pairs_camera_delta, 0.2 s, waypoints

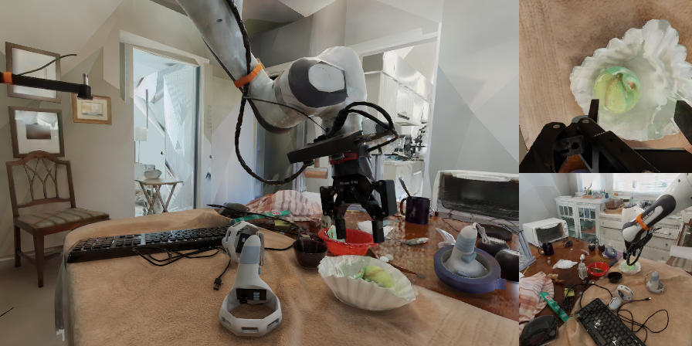R 180 118 470, 10 99 -9, -56 13 82, 73. Camera 267, 3 -100 -9

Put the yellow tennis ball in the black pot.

position x=+15 y=+10 z=-4 rotation rx=-2.1 ry=+2.4 rz=-0.8 grip=+1
